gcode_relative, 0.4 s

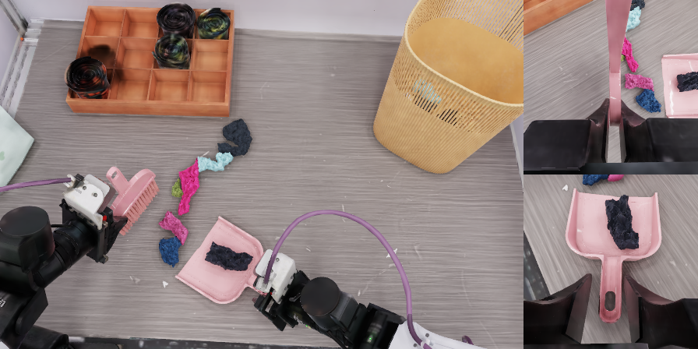R 140 -41 46, 40 77 -50, 89 -46 0, 44. L 237 213 121, 77 -43 -48, -49 -87 0, 10. Camera 4 -33 863, 40 1 -92, 5 -100 2

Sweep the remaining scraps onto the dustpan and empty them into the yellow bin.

T1 G91 G1 X0.2 Y-0.3 Z-0.4 A0.0 B0.0 C0.0 S0.0
T2 G91 G1 X0.9 Y0.9 Z0.3 A0.1 B-0.3 C0.2 S0.0
